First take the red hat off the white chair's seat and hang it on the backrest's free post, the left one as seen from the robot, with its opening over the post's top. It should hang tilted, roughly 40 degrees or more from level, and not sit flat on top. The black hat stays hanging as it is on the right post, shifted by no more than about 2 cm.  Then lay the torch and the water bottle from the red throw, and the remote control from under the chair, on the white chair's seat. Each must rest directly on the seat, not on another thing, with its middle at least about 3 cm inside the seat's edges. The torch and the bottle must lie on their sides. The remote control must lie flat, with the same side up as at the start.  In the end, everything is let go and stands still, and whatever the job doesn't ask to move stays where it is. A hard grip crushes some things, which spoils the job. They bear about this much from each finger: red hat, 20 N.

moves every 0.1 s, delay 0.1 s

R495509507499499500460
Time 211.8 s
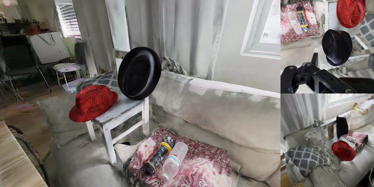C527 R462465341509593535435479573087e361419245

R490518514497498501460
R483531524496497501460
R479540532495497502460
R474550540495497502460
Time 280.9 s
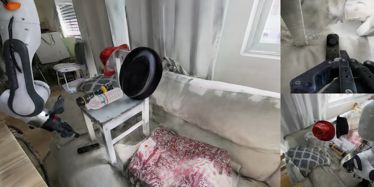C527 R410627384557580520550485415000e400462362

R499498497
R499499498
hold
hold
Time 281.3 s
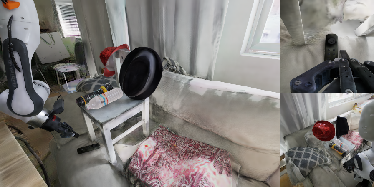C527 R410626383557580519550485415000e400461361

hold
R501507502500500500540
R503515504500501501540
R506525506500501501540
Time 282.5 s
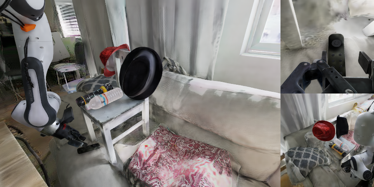C527 R416643386557580519549485414060e404477364

R501533502500502503500
R500526501500502503500
R499521501500501503500
R499518500500501503500
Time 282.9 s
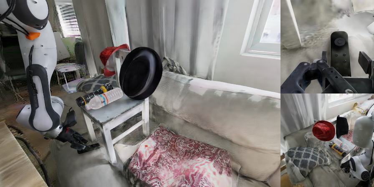C527 R417648387557580518549485414060e405482364

R499516499500501503500
R499515498500501503500
R499515498499501503500
R499513498
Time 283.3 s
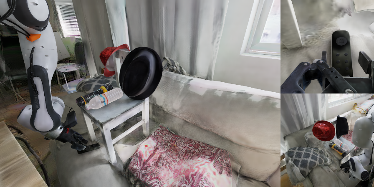C527 R416650387556581518549486414060e405484364

R499510499
R499505500
hold
hold
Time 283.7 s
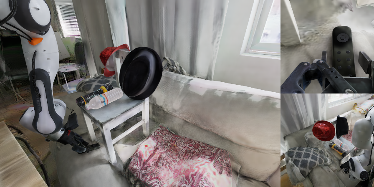C527 R416653386555582517548486414060e405486364

R500498500
R500498500
R500498499
R500498499
R500498499
R500498499
R500498499
R500498499
R500498499
R500498499
R500498499
R500498499
R500498499
R500498499
R500498500500500500460
R500498500501500500460
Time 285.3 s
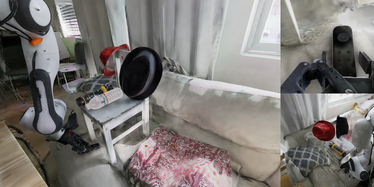C527 R416653386555582517548486414057e405486364

R500498500501500500460
R500498500500500500460
R500499500500500500462
R501500501500500500463
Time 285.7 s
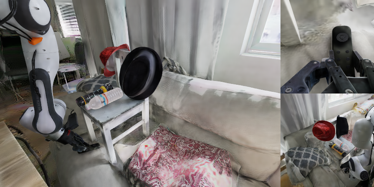C527 R416652386555582517548486413037e405486364

R501500501500500500463
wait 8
R499498500
R499496500
R499494499
R498492498
R498491498
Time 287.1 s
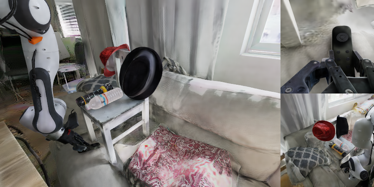C527 R416651387555582518548486413037e405485364

R497490498
R497492498
R497494498
R497497498
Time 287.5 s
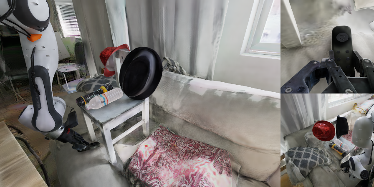C527 R416650386555582518548486413037e405483364

R497498498
R497499498
R498499499
hold
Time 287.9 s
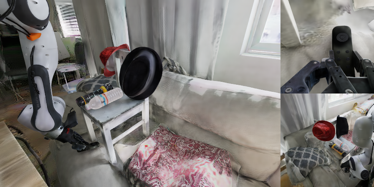C527 R416649386555582517548486414037e405482364

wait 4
R498495499
R496490498
R493482498
R492476498
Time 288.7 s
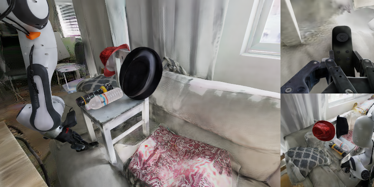C527 R415648386554582518548486414037e405481364

R491468497
R490463496500500500490
R490455494
R491450492500499499490
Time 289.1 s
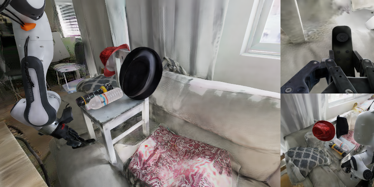C527 R412641385553583518549487414037e404474364

R494443487500499499490
R497438484501498499490
R503434478502498499490
R507432475503498499490
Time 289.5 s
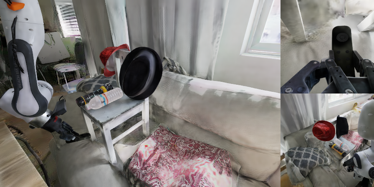C527 R409626382552583519550488414037e403460360

R511433472504497499490
R514435471504496499490
R518437469505496499490
R522439468505496498490
